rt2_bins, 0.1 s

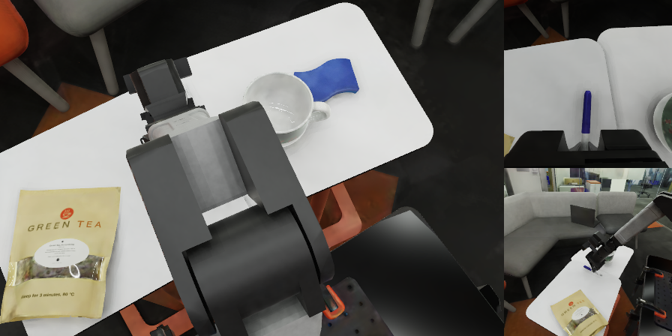R 458 -68 57, 49 -11 -87, -20 -98 0, 9. Camera 150 -1 750, 31 -20 -93, -53 -85 1

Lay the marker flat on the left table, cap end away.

0 128 128 125 128 128 128 255
